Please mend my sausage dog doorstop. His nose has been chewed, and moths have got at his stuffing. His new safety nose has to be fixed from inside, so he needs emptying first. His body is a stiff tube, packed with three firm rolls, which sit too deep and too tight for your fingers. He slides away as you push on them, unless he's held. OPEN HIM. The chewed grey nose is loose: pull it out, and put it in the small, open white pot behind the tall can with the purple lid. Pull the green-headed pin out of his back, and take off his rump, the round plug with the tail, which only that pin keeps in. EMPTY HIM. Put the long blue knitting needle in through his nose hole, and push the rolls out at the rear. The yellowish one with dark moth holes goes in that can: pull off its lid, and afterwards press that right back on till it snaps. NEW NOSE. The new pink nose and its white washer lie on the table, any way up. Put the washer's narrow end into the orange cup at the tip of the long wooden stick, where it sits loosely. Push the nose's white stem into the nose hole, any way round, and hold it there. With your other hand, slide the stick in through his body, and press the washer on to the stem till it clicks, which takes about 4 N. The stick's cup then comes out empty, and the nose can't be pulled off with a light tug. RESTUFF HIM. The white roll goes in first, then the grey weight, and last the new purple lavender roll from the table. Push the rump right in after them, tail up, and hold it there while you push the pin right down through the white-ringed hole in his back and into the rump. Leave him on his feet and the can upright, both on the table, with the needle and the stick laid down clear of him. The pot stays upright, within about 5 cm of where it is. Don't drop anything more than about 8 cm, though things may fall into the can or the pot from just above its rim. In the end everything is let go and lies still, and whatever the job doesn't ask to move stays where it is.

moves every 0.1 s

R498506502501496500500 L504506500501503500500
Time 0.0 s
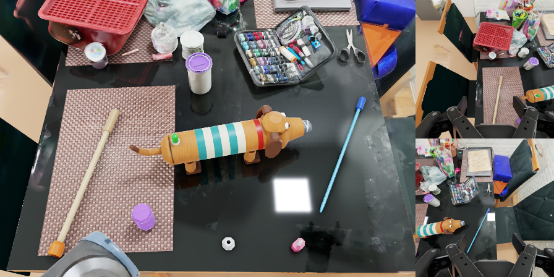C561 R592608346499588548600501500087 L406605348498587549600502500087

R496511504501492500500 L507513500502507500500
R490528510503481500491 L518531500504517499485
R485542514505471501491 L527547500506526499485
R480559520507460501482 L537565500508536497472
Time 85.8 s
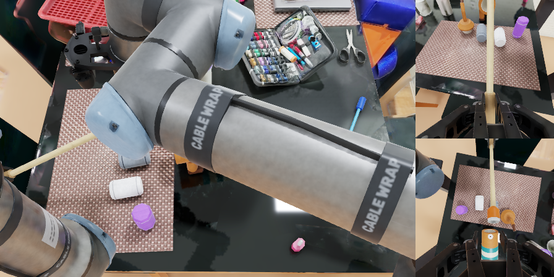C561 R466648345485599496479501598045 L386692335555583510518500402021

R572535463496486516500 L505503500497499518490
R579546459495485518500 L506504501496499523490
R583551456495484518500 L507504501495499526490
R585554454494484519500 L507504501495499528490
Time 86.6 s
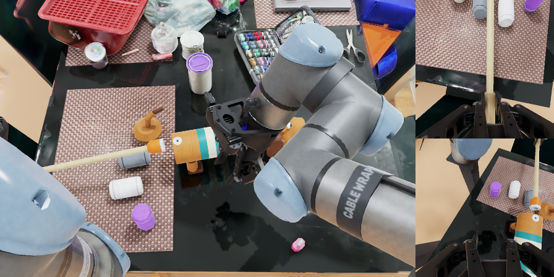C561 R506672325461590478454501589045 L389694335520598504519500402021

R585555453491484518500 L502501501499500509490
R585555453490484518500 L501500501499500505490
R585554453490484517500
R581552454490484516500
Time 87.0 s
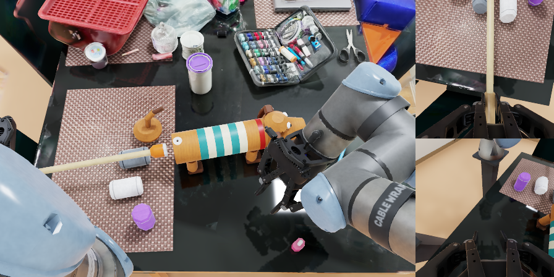C561 R527686314453581465441501581045 L389694336514599503519500402021

R577550456489485515500
R562540464491488512500
R549532471493491510500
R532520481495494507500
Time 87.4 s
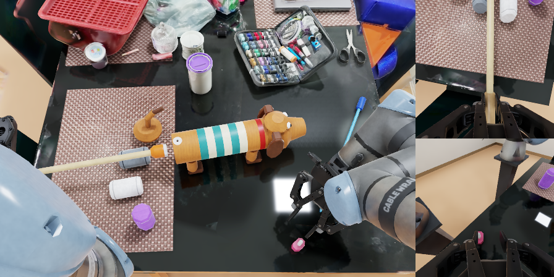C561 R543696306450573454433501574045 L389694336513599502519500402021

R519512488497497504500
R510506494498498502500
R505503497
R502501499
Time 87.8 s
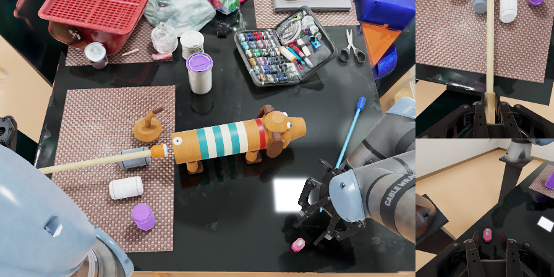C561 R546698303449571451431501573045 L389694336514599502519500402021

hold
hold
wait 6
R500505499501502500500
R499511498501504500500
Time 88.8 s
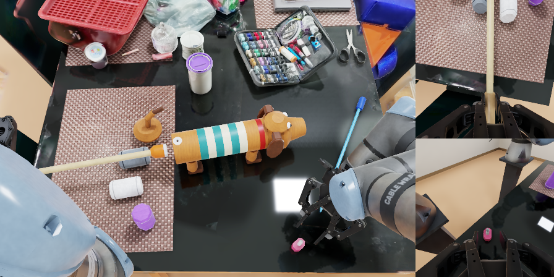C561 R546699304449571451431500573045 L389694336514599502519500402021

R497520496501506500500
R495527493500507500500
R493529491500507500500
R491528490500505501500
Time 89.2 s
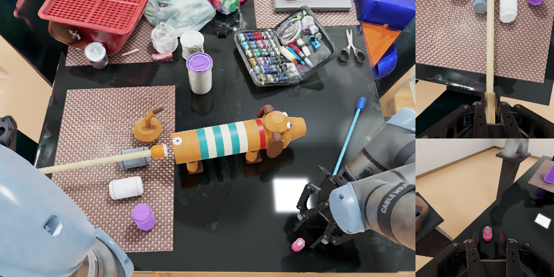C561 R545704303446571454435500576045 L389694336514599502519500402021

R490524489500504501500
R490520489
R492514491
R495509494
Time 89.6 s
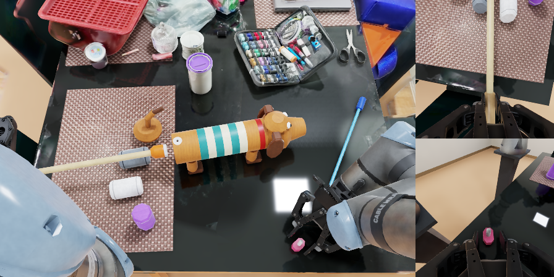C561 R543709300445571456437499578045 L389694336514599502519500402021

R497505496
R499502497
R499501498499500500460
R500500498499500500460
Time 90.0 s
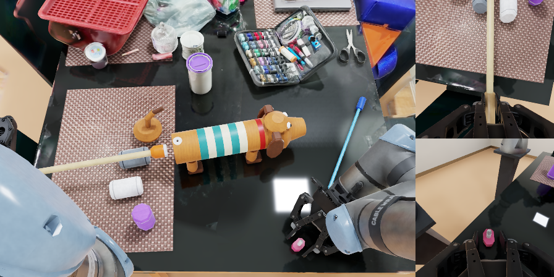C561 R543710300445571456437499578045 L389694336514599502519500402021

R500500499499500500460
hold
R500500500500500500469
R500500500500500500480
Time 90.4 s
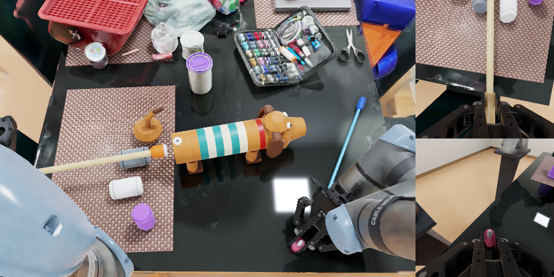C561 R543710300445570456437500578020 L389694336514599502519500402021

R500500501500500500480
R500500501500500500480
R500494501
R500488501501500499490
R500484501506503492490
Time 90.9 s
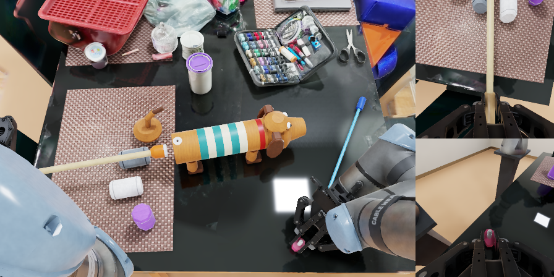C561 R543709300445571456438500578020 L389694336514599502519500402021

R501483501512507485490
R502488501518511474490
R502493502523515466490
R503497503526518460490
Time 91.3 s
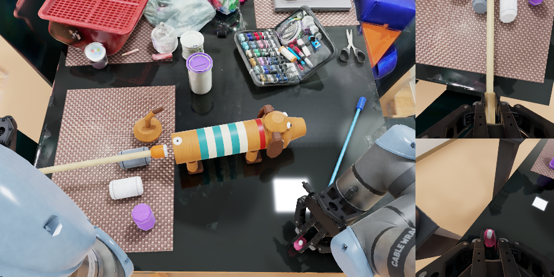C561 R543706299458585468443503582020 L389694336514599502519500402021

R503499505527520457490
R503499506527520455490
R503499506526520454490
R503498506525520453490
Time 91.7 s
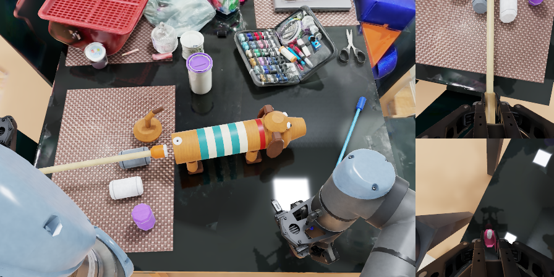C561 R544707300492599491458505591020 L389694336514599502519500402021

R502496506523519452490
R502495505521518451490
R502495504518518451490
R502499503514515458490
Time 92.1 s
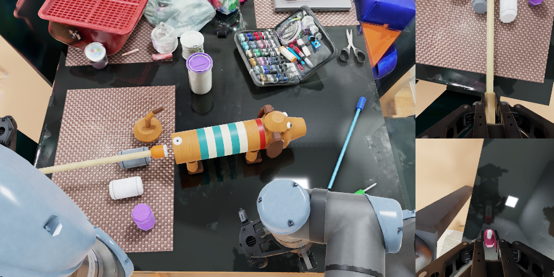C561 R545706301533594506475503597020 L389694336514599502519500402021

R501503502511512466490
R500511501507508477490
R500517501504504486490
R500515500502502493521
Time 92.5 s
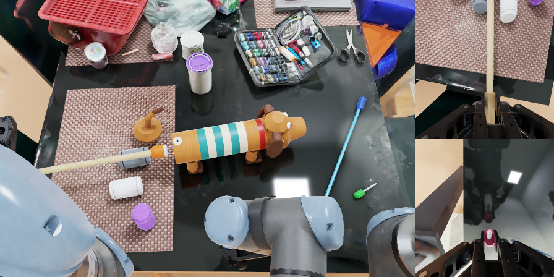C561 R546708301554584509483501599020 L389694336514599502519500402021

R499511500501501497521
R499507500501500499521
R500504500501500500521
R500502500501500500515
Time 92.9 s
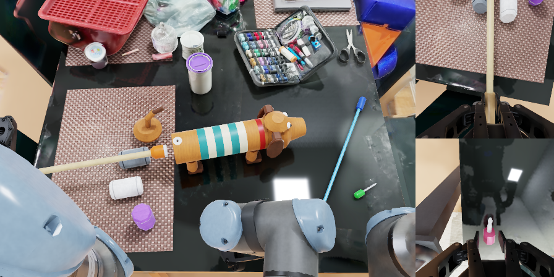C561 R545710301555583509483500599041 L389694336514599502519500402021

hold
hold
hold
hold
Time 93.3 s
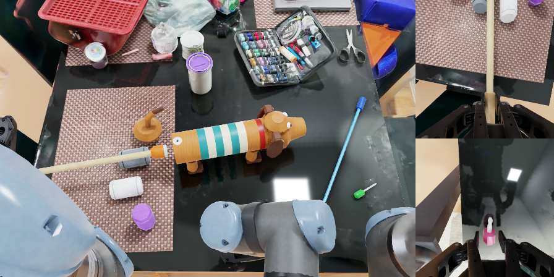C561 R545710301555583510483500599041 L389694336514599502519500402021

hold
R501493501
R502486501
R503473501499500505500
R503463501498500511500
R504466501496500524505
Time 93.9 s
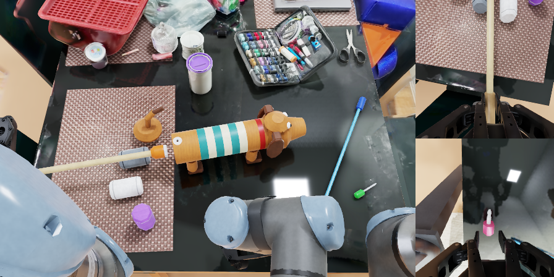C561 R546705301552585509483499599041 L389694336514599502519500402021

R504473500494500536505
R504481500492500546507
R503488500492500552507
R502491501492500553500
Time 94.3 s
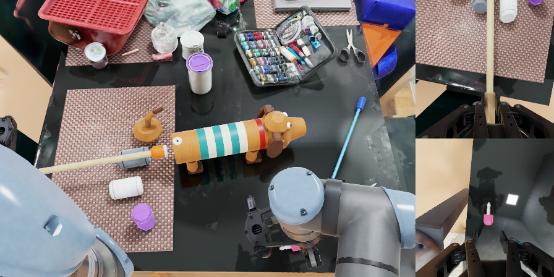C561 R547700301520598502484501599047 L389694336514599502519500402021

R502492501493500552500
R501493501495499543500
R501493501497499534500
R501494501499499522500
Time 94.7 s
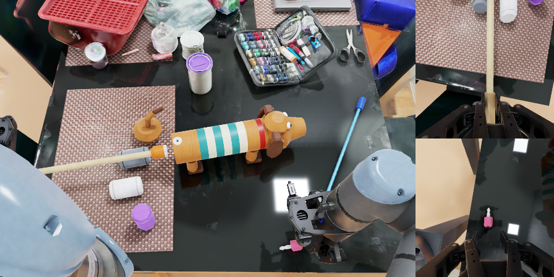C561 R548699301483599496484501599048 L389694336514599502519500402021

R500496501499500513500
R500497501500500507500
R500498500500500504500
hold
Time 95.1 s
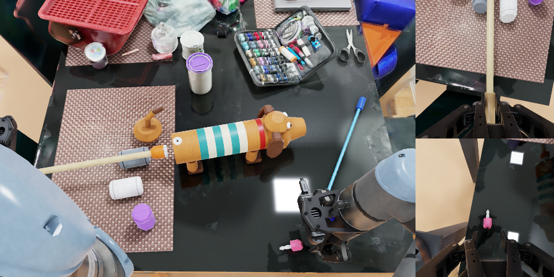C561 R548698301475597496484500599048 L389694336514599502519500402021

hold
hold
hold
hold
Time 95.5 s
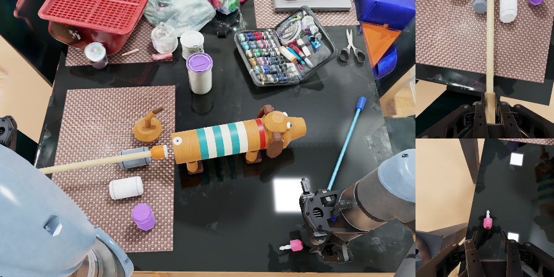C561 R548698301474596496484500599048 L389694336514599502519500402021

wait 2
R498505500500501498500
R496510499500502497500
R493519499500504496500
R490526498500505495500
R490529498500505496500
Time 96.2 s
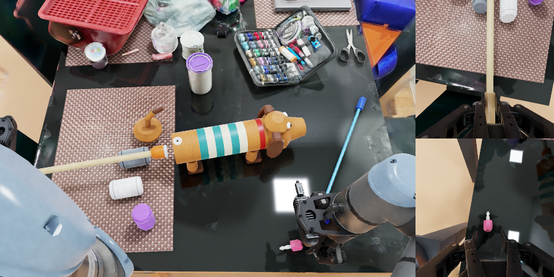C561 R546701301477597497486500599048 L389694336514599502519500402021

R491530498500504496500
R493527499500503498500
R495524499
R497517499
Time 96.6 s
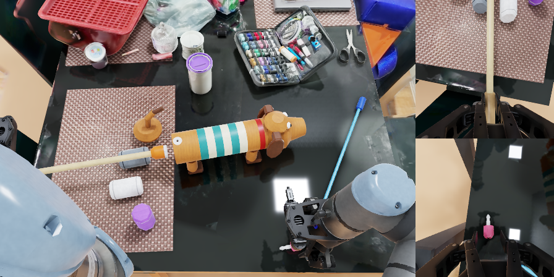C561 R544708301479598497489500599048 L389694336514599502519500402021

R498511500
R499506500
R500503500
R500502500500500499460
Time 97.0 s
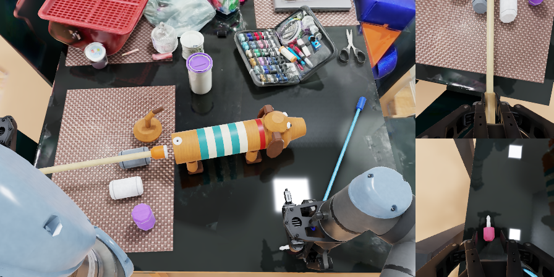C561 R544710301478598497489500599048 L389694336514599502519500402021

R500501500500500499460
R500500500500500499460
hold
R500500500500500500466
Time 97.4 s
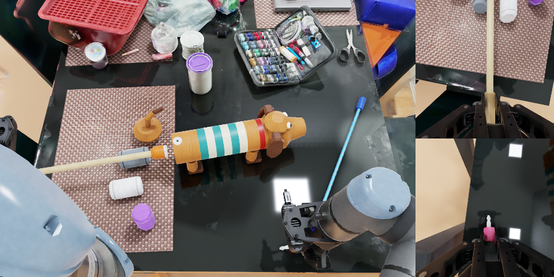C561 R544710300479598497489500599020 L389694336514599502519500402021

R500499500500500500480
R500499500500500500480
R500499500500500500480
R500493501 L506502501501500498490
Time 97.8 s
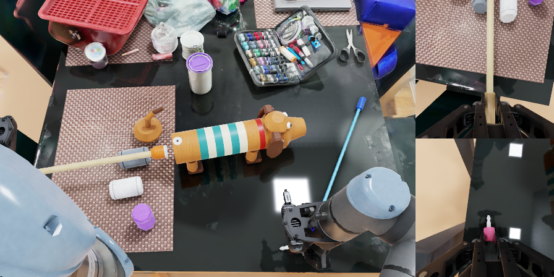C561 R544710300480598497489501599020 L389694336514599502519500402021

R499487501 L512503502
R502476509500500502490 L522503504
R505468517500500503490 L529502505500500498490
R513469538500499507490 L535501507
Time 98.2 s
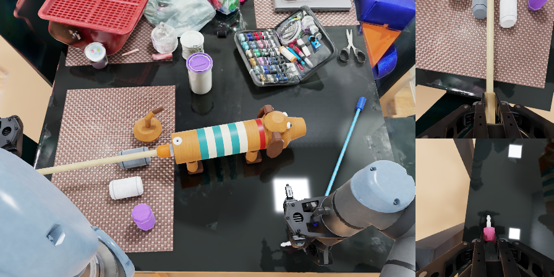C561 R544705302479598497489500599020 L393695336515599503519500402021

R521474558499498510490 L539501507
R527480575499497513490 L548500509
R531486587499497515490 L556500510
R534489594499497516490 L562500511
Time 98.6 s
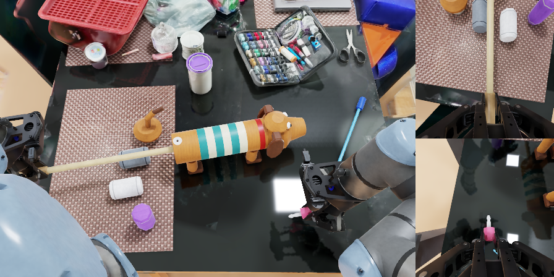C561 R549699318470595495487501599020 L404695339516599503519500402021

R537492598499497517490 L566500512
R538492599499497517490 L568500512
R539493600498497517490 L569500512
R538493598498497517490 L570500512
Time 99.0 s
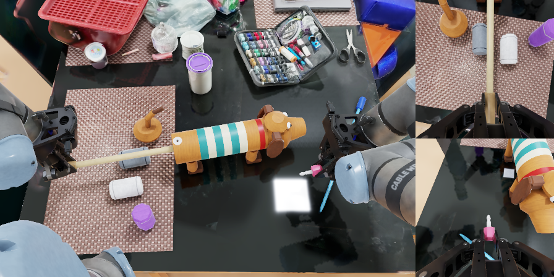C561 R557697342457590493484501599020 L420695342516599503519500402021

R538493598498497517490 L570500512
R529494584498498515490 L570500512
R520495571498498512490 L570499513
R507497548499499509490 L570499513
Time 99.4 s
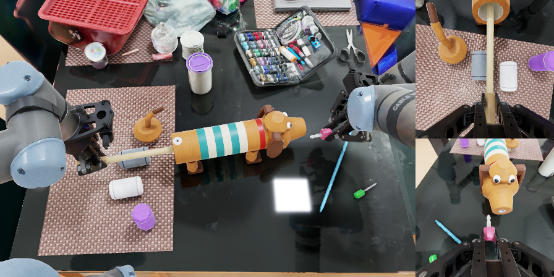C561 R564695363447584490482500598020 L437695345516599502519499402021

R496499529499499506490 L569499513
R493500516500500503490 L560500511
R493500507 L550500509
R495501504 L534500506
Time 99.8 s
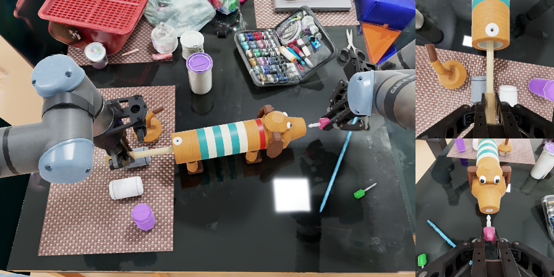C561 R563695368444582489482500598020 L452695347516599502519499402021

R497501502 L521500504
R498501501 L512500503
L506500502
L502499501
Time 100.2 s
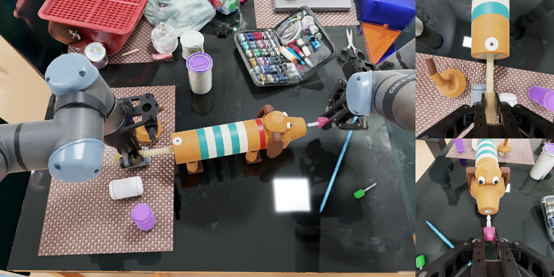C561 R563695368444582490482500598020 L456695348516599503519500402021

L500499501
hold
L498500500
L498500500
L498500499
hold
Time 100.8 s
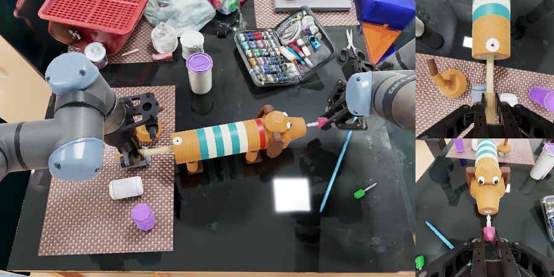C561 R562695368444582490482500598020 L456695349516599503519500402021

hold
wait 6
R497500500
R494501499
R490501499
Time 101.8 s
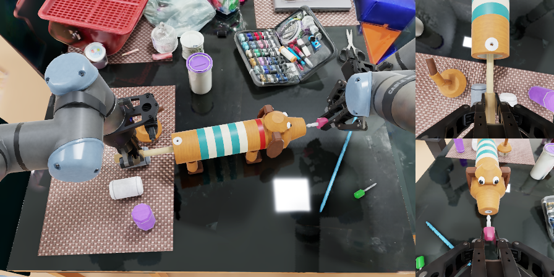C561 R562695368444582490482500598020 L456695348516599503519500402021

R487501498
R485500498
R484499498
R484499498 L503500501
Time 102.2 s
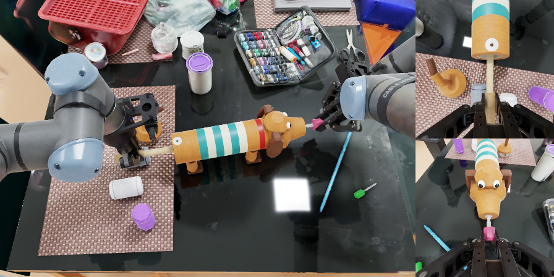C561 R559695368444582490482500598020 L456695348516599503519500402021

R483499497 L506501502
R484499497 L509501502
R484499497 L511501503
R488499498 L513501503
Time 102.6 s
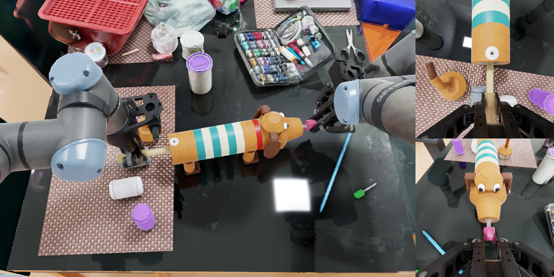C561 R555695367444582490482500598020 L458695349516599503519500402021

R492499499 L514501503
R495499499 L514501503
R497499500 L515501503
L515501503
